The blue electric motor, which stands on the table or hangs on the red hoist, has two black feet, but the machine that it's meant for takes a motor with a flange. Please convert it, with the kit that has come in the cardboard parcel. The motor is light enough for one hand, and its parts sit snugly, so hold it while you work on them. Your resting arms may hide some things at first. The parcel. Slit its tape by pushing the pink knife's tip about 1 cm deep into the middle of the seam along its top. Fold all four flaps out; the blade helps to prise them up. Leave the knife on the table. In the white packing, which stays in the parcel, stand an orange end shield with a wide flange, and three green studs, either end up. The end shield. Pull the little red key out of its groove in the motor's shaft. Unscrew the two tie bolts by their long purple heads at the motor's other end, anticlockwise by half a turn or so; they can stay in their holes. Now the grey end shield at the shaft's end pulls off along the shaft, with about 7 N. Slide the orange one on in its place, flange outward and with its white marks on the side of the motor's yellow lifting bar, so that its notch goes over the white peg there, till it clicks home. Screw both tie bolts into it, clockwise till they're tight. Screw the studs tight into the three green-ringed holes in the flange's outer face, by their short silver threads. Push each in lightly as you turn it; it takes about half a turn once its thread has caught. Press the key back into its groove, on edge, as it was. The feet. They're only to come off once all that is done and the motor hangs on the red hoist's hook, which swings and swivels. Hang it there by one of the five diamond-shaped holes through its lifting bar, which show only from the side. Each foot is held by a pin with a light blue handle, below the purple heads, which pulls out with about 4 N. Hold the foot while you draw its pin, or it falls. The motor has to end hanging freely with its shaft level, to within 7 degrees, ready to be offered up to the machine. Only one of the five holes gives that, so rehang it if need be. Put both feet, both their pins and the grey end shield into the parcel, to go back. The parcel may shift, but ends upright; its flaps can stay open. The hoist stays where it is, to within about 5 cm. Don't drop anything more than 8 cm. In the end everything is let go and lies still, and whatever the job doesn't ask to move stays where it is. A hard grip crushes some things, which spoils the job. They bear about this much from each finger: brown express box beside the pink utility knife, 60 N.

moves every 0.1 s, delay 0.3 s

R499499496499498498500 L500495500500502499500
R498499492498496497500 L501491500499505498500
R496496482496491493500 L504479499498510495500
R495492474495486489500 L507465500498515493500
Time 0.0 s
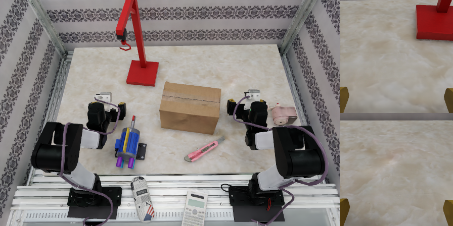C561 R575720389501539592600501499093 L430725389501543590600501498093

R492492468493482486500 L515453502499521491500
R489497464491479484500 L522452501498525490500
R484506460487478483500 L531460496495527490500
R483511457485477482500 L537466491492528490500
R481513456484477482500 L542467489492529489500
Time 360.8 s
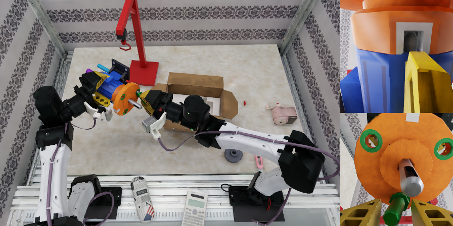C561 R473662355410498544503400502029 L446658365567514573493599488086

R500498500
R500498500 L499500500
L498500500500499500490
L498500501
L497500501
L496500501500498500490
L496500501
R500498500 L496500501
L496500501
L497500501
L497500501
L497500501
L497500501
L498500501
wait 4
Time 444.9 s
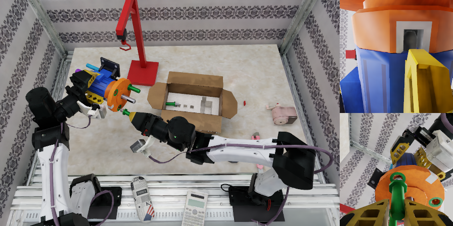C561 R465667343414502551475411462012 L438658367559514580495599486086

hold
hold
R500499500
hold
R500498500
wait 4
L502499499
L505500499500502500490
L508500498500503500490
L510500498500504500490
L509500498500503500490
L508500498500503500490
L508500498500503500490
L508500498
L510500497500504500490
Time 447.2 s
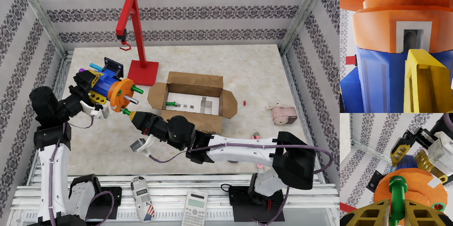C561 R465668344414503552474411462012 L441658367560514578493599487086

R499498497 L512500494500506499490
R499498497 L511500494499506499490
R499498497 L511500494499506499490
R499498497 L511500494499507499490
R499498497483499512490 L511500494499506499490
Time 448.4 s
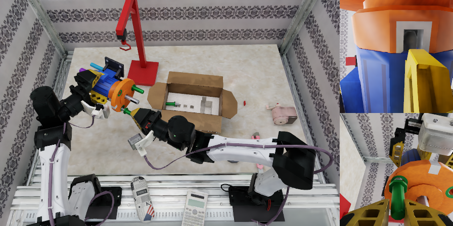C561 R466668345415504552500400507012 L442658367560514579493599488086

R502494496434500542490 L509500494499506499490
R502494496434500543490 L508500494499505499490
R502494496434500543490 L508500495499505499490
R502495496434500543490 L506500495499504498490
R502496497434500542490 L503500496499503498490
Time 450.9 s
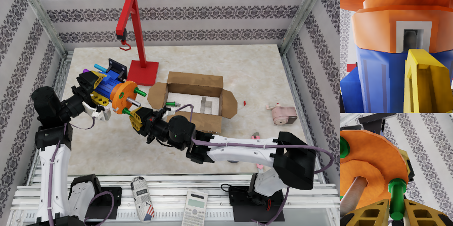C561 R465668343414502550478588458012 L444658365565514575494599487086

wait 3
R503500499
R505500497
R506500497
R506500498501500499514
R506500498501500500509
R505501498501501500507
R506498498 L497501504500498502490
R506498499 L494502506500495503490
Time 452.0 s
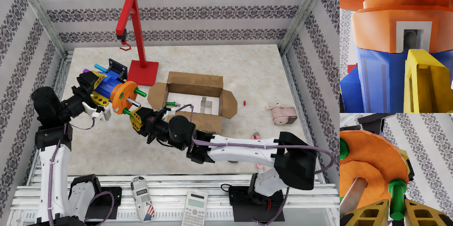C561 R465668343413503550479588457017 L445658365566513574494599487086

R506498501 L493502507500495503490
R504497501 L493502507500495502490
R503496501521501490500 L493502507500494502490
R502495501541500479500 L493502507499495501490
R501495501557500470500 L494502506499496501490
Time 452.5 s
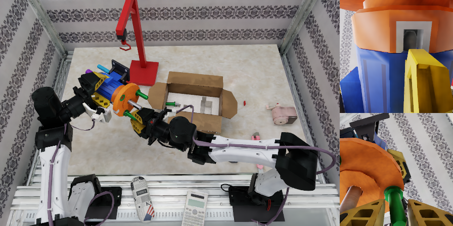C561 R466669342413504549479588457021 L446657364569513572494599488086

R501495500565499465500 L496502504
R500494500569499463500 L498501502
R500496500571499461500
R499499501572499459500 L500497500
R499501500572500458500 L500496500
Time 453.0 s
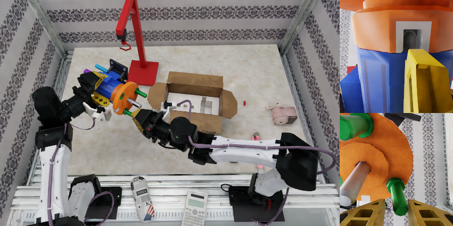C561 R466668342414503550506600504021 L445658365565514574493599487086

R499501500572500458500 L501496500
R499500500572499458500 L501496500
R498501499572499458500 L501495499
R498501499572499458500 L500495499
R498501499572499458500 L501495499
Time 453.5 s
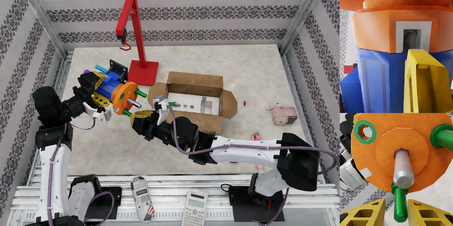C561 R467667343414502551544551574021 L444659365565515575493599486086

R498501499572499458500 L502495499
R498501499572499458500 L501495499
R497500498572498458500 L501497500
R497499498552498469500
R497500497533498481500
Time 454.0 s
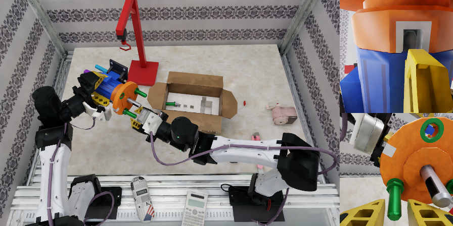C561 R467667343414502551545457578021 L444658365565515575493599486086

R497500497517498490480
R497500497508498495480
R497500498504498497489
R497500498502498498489
R497500498501498499489
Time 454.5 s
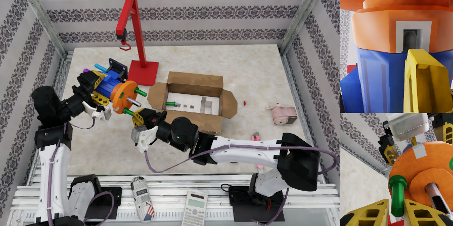C561 R467667343414502551524413544013 L444658365565514575493599487086

R497500498481499511490
R497500499462499522490
R497500499445499531490
R497499499436499537490
R497500499431499539490
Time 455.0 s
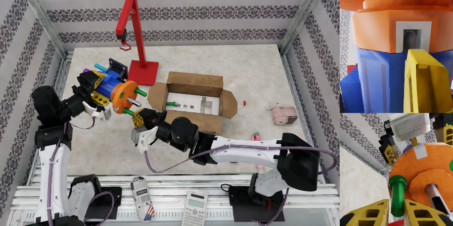C561 R467667343414502551525415546013 L444658365565514575493599487086

R498499499430499540490
R498499499438499535490 L500502499
R498499499446500531490 L499502500
R498499500452500527490 L499503500
R498499500456500525490 L499503500
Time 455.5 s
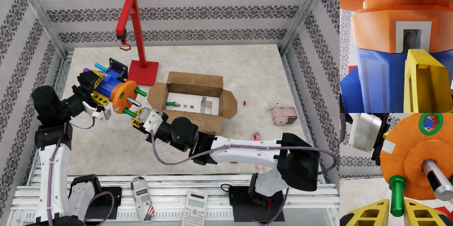C561 R467667343414502551548472583013 L445657365565514574493599488086

R498499500458500524490 L500503500
R498499500460500523490 L499503500
R498499500460500522490 L499503501
R498499501461500522490 L498503501
R499499501461500522490 L499503501
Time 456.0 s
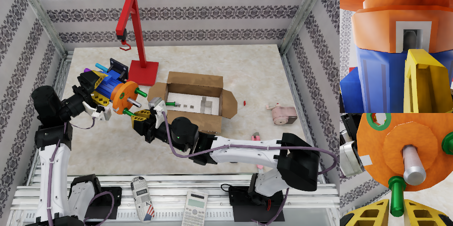C561 R467668342414502550547540579013 L445657365566513574493599488086

R499500501461500522490 L499503501
R499500501461500522490 L499503501
R498500501461500522490 L498502501
R499500501461500522490 L498502501
R499500501461500522490 L499502501
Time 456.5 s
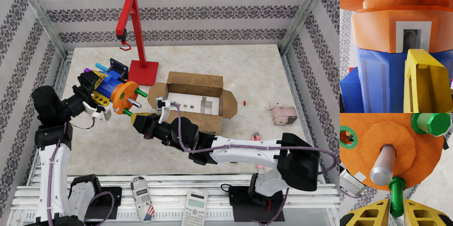C561 R467668342414502550532579552013 L445657365566513574493599488086

R499500501462500521490 L499502501
R499500501462500521490 L499502501
R499500501462500521490 L499502501
R499500501461500522490 L499501501
R499500501461500522490 L498501501
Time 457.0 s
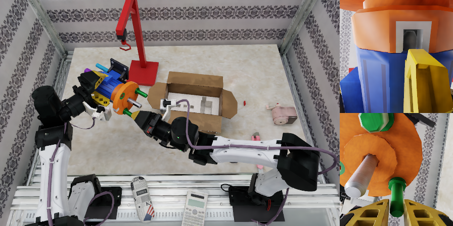C561 R467667342413502550509599512013 L445657365566513574493599488086

R499500501461500522490 L499501500
R499500501472500516490
R499500501482500510490
R499501501490500505490
R499501501493500503490
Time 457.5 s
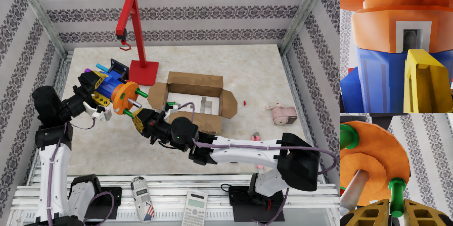C561 R467667342413502550485594470013 L445658365567514573493599488086

R499501501495500502490
R499500501496500502490
R499500501
hold
hold
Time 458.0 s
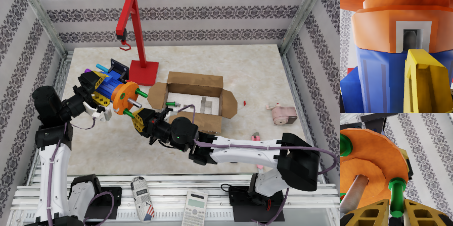C561 R467667342413502550479590461013 L445658365566514573493599487086

hold
R499500501500500500514
R499500500501500499508
R499500501501500499506
L502498498
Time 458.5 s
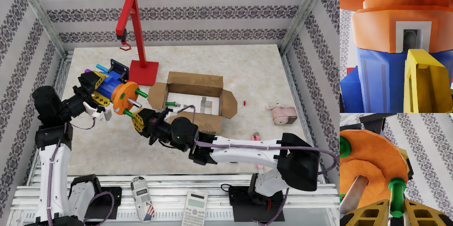C561 R467667342413502550478588459013 L445658365566514573493599487086

L503497497
L504497497
R499502500 L504497497
R499503500520500488500 L504497497
R499503500540500477500 L504497497
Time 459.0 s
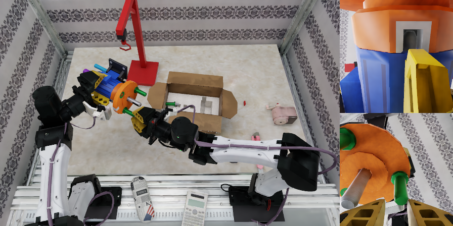C561 R467667342413502550478588459021 L444659366564515576493599487086

R499503500555500468500 L504497497
R500502501564501463500 L504497497
R500502502568501461500 L503498497
R501500503571501460500 L503498497
R502499505572502461500 L503498497
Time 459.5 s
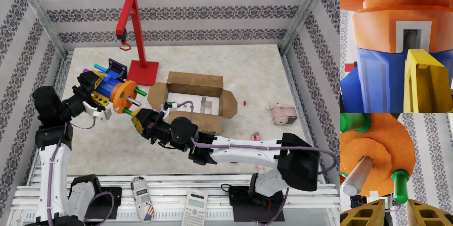C561 R466667341413502548497599490021 L444659366564515576493599487086

R502498505573502461500 L502498499
R502499505553502471500 L499499501
R502499505533502482500 L498499502
R502499505517502491480 L497499502
R502499505509502496480 L497499502
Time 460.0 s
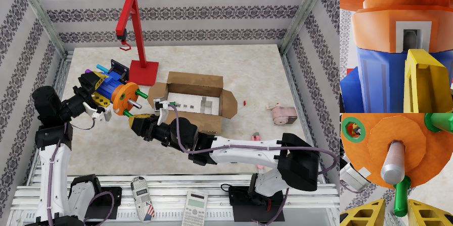C561 R466668340412503548537567565021 L445658365567514573493599487086

R502499504505502498487 L497499502
R501500504503502499487 L498499502
R501500504502502500487 L498500502
R501499504491502506490 L498500503
R501499504481502512490 L497500503
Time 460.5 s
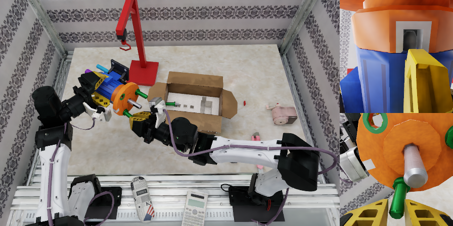C561 R466667341412503548543547577014 L445658365567514573493599487086

R501499503471502517490 L497500503
R501500503466502520490 L498500502
R501500503463502521490 L498500502
R501500503462502522490 L498500502
R501501502461501522490 L498500502
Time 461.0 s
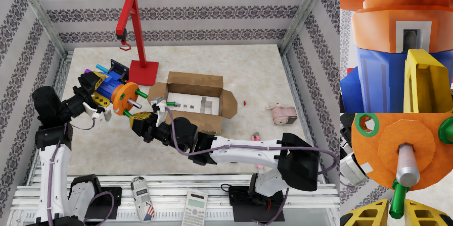C561 R466667341413503548541556572014 L445658365567514573493599487086

R501501502461501522490
R500501502460501523490
R500501500460501523490
R500501499459500524490
R499500499459500524490
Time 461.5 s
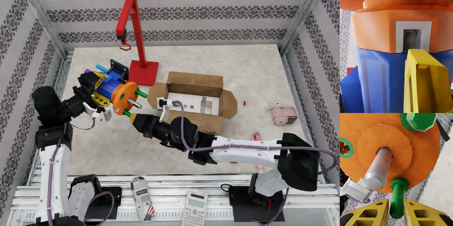C561 R466667342413502550524589538014 L445658365566514574494599487086

R499500498459499524490
R499500497459499525490
R499499497458499525490
R498500496457499526490
R498500496467498520490
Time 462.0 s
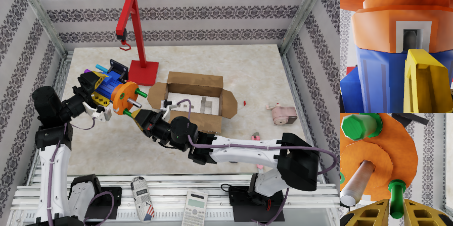C561 R467668343414503551503600499013 L445658365566514574494599486086

R498499496477498515490
R498499496485498510490
R498499496489498508490
R498499495490498507490
R498499495491498507490
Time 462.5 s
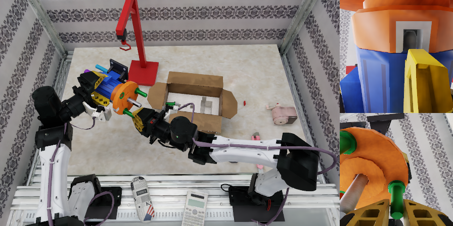C561 R467668343414503551484593468012 L445658365566514574495599486086

R498498496492498506490
R499498497493499505490
R499498497495499505490
R500498497496499504490
R500498499496499504490
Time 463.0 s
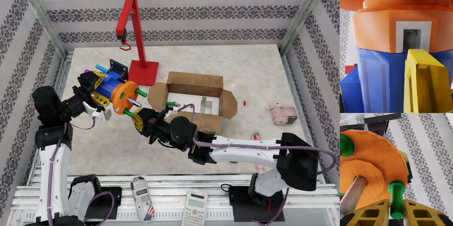C561 R467668343414503551482591464012 L445658365566514574495599485086

R500498499496499503490
R500498499497499503490
R500498498497499503490
R500498498497499503490
R500498498497499503490
R500498499497499503490
R500498499497499503514
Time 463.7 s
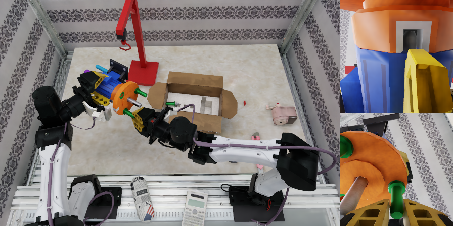C561 R467668343414503551481591462012 L445658365566514574495599485086

R500498498497499503512
R500497498498499502510
L502502498496500496490
R502501502501502498500 L504504497494501495490
R502501502502502498500 L503504497494501495490
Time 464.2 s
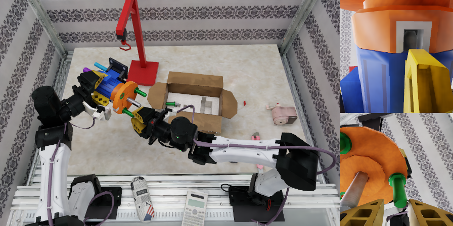C561 R466668342413502550479589459023 L444657366565513575490599491086

R507501499502502498500 L500504498494500495490
R512501496503502497500 L497504498494499495490
R517501493503501497500 L494504499494498495490
R520503491502501496500 L491504500495496495490
R514508494502502495500 L489503500495496495490
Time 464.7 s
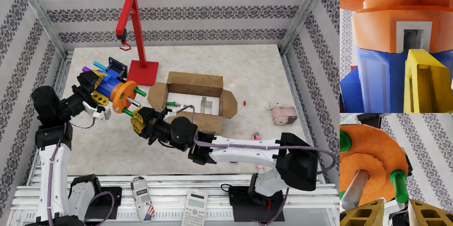C561 R466667342413501549477587457023 L444657366564513576489599492086

R507514496501502493500 L489503500495496495490
R502518498501502492500 L491503500495496496490
R502519500501502492500 L494503499495497496490
R502519501521503480500 L498503498495499495490
R502519501541503469500 L498503498496499496490
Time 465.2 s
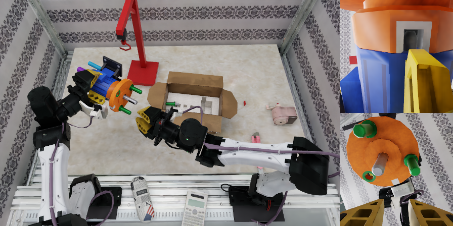C561 R471662339413496549473587458023 L440657367560513579490599491086

R502516500562503458500 L499502498496499496490
R501516500575503451500 L500502498496500496490
R501516500583504447500 L500502498496500496490
R501516500590504443500 L500502498496500496490
R501516500597504439500 L501502498496500496490
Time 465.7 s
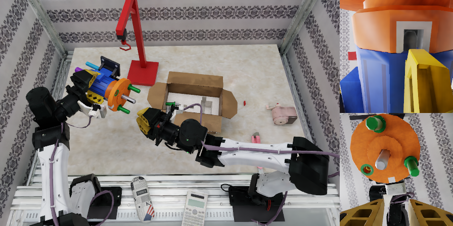C561 R471663339413497549485597480023 L438657367558513580490599490086

R501516500604504435500 L501501498497500497490
R501516500611504431500 L502500498498501498490
R501515500618504427500 L501499498
R502515500625504424500 L501498499
R502515500632505420500 L501498499
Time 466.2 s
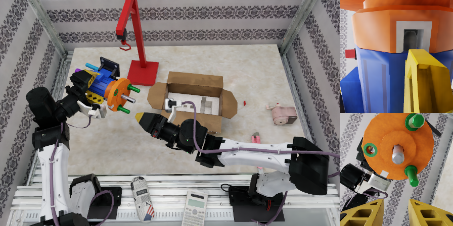C561 R471663339413497549518591537023 L438658367558514580493599487086

R502515500639505416500 L502497499
R502515500645505412500 L502497499
R502516500630503418500 L501497499
R503517500614502424500 L501497499
R506519502594499426500 L501498500
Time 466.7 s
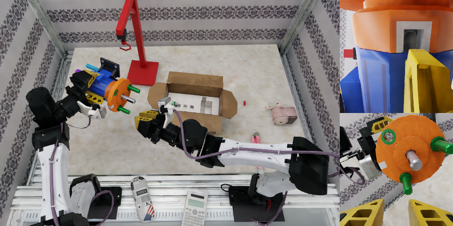C561 R471663339413497549542545579023 L438659367558515580494599486086

R509521504575497429500 L500498500
R515523510555496432500 L500498500
R520520516536494438500 L500498500
R527521523518494447500
R533534528502495454500
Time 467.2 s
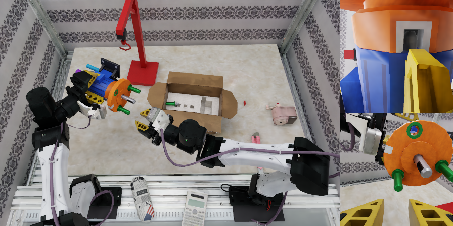C561 R472666339413504549547476585023 L438659367559515579494599486086

R534547527493494457500
R533549525489493460500
R524545514492491466500
R523547513490490468505
R525546514489489469505
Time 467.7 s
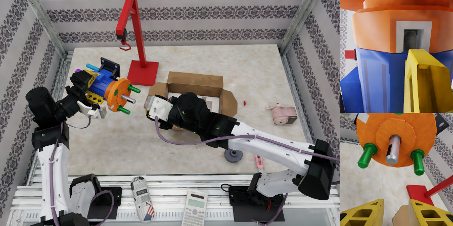C561 R480664351421533552535454582023 L438658367559515579494599486086

R523538516491489472500
R526538517490489473500
R526541515487487473500
R524538512489487475500
R525542513487487475505
